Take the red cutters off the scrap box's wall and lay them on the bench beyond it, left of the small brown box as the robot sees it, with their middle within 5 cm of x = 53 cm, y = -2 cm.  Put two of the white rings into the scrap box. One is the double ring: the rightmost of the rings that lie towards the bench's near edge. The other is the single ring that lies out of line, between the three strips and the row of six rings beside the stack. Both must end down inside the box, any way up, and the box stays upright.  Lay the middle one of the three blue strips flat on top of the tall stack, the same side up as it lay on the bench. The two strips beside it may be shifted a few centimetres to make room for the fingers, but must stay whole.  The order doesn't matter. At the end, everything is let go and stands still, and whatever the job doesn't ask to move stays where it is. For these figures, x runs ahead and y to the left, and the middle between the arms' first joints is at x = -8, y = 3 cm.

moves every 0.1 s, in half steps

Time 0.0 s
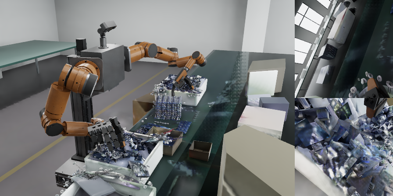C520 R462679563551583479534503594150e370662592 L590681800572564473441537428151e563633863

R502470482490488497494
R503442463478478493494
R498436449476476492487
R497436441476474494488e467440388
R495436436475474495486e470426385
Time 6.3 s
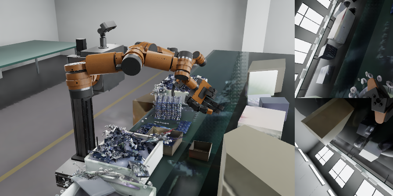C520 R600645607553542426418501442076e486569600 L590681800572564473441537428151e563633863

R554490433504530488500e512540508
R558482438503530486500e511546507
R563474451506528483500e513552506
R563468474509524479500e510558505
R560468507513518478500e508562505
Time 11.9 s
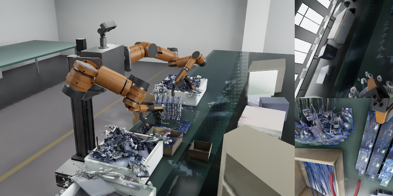C520 R512714708502598478407494463076e482628602 L590681800572564473441537428151e563633863

R476500515
R477500513
R475500513
R476500515e491520505
R476500515e489522504
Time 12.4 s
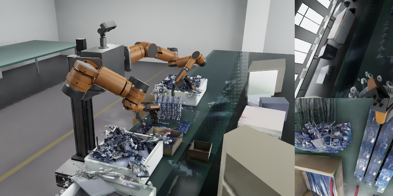C520 R506714712502598478407494463076e481630605 L590681800572564473441537428151e563633863

R473500514
R475500513
R489488506
R501476502
R506482511504498499467
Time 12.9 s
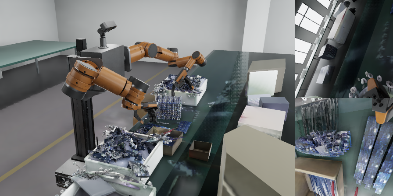C520 R502711715502598479407494463059e480631606 L590681800572564473441537428151e563633863

R504494522508496497467e486530492
R504498522508496497500e480538492
R503500520508498499500
R503498518508498499500
R502498516506498500500
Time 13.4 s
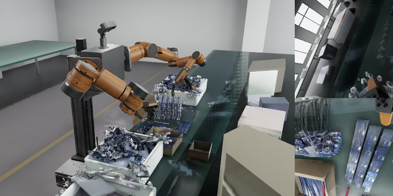C520 R503710720505599486409499459042e477638605 L590681800572564473441537428151e563633863

R502500510
R502502510504500499483
R502504512506498498483e482528496
R502506510
R503506508504500500500
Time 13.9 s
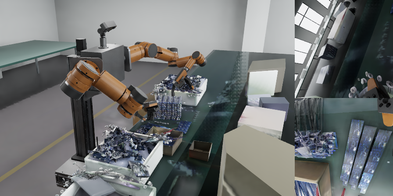C520 R504711723506599490409501458025e474642605 L590681800572564473441537428151e563633863

R502504510
R501504508504500499500
R501502508
R500504506
R500502506502498499500
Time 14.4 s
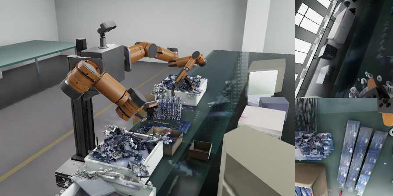C520 R504712725507599492409503458024e471645606 L590681800572564473441537428151e563633863

R500502506e486518497
R501502504502500499500e486518497
R501502504
R501502504502500499500
R500500504
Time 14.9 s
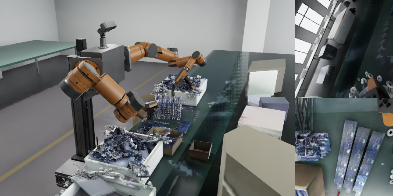C520 R504713726508600494410504457024e468648606 L590681800572564473441537428151e563633863

R500502504502498499500
R501502504
R501502504
R501502504503500501500
R501502504e485516499
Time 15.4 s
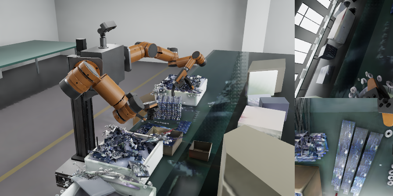C520 R504713728508600496410505456024e467650606 L590681800572564473441537428151e563633863

R501502504
R500500504502500499500
hold
hold
hold
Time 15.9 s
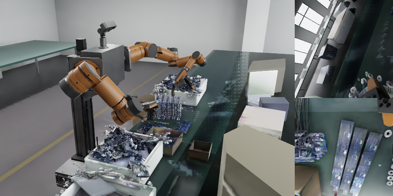C520 R504713728508600497410506456024e465652606 L590681800572564473441537428151e563633863

hold
R504506500501502502500e500500504
R511516500499506503500e501496515
R520522501498510501500e506488528
R527518505499512498500e506484534
R530508506500510496500e505486532
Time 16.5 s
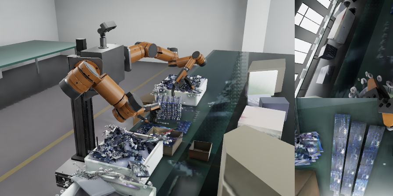C520 R509717728507600496407505463024e466650611 L590681800572564473441537428151e563633863

R519502506501506497500e503490520
R507500502e501496508
hold
hold
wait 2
R500502500
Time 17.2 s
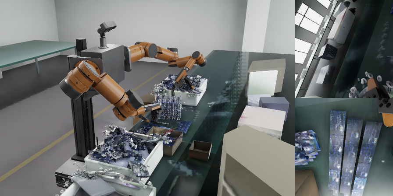C520 R511717729508600496406506466024e466649613 L590681800572564473441537428151e563633863

R500504500
R500506500
hold
R500502500
hold
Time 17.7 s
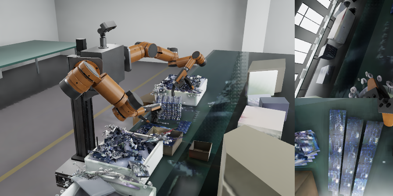C520 R511718729508600496406506466024e466649614 L590681800572564473441537428151e563633863

hold
R500498500
R500496500
hold
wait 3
R497502497
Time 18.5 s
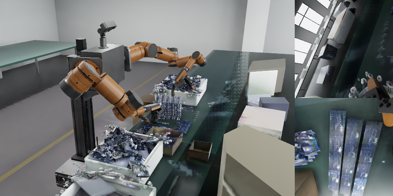C520 R511718729508600496406506466024e466649613 L590681800572564473441537428151e563633863

R494504496
R492504495
R492504495
R492504496
R490504497e486516492
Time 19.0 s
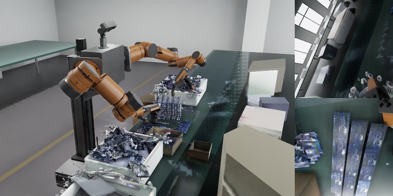C520 R509719728508600496406506466024e465650612 L590681800572564473441537428151e563633863

R490502497e484518491
R490502497
R495502498500502500494
R497502499500500500494
R496500501501500502489
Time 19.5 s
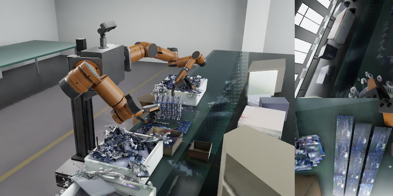C520 R508719727508600496406506466010e463652611 L590681800572564473441537428151e563633863

R497500499500500500491
hold
R500500500500500500505
R500460500
R500420500500500500505
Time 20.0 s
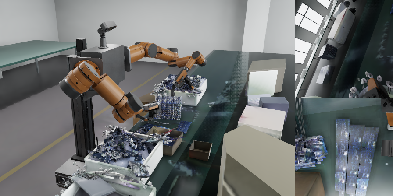C520 R507713727508600496406506466002e467649608 L590681800572564473441537428151e563633863

R509416467496502501505
R517426432491506503505e559434442
R523430419490508502500e552430438
R523430419492508501500
R525432418490508502500
